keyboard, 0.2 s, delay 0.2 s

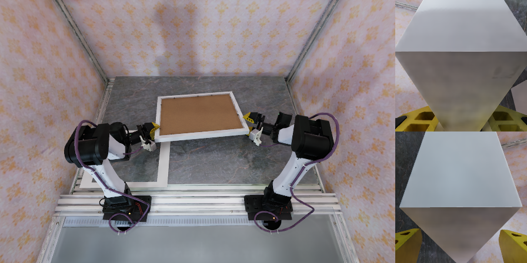R 233 765 482, -91 13 40, -1 -96 29, 64. L -193 760 441, 86 13 49, 1 96 -28, 25. Camera 852, 0 87 49, 100 0 0

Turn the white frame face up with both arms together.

L> x24
